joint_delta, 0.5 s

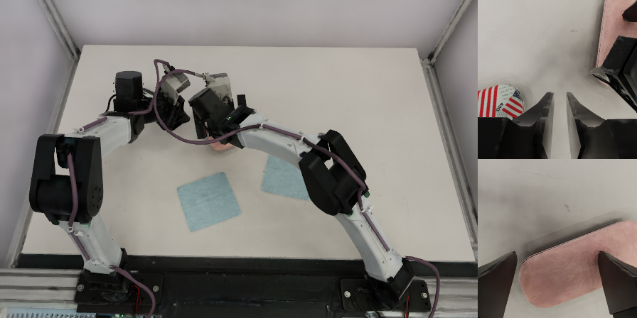R joints 49 135 110 -25 30 26, 433 86 58, 75 10 -65, 17 -98 5, 84. L joints -4 101 58 9 38 24, 438 183 88, 55 -66 -50, -76 -65 1, 12. Camera -176 17 938, 49 2 -87, 3 -100 -1

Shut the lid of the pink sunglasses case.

R516560600423583621501 L500500500500500500501
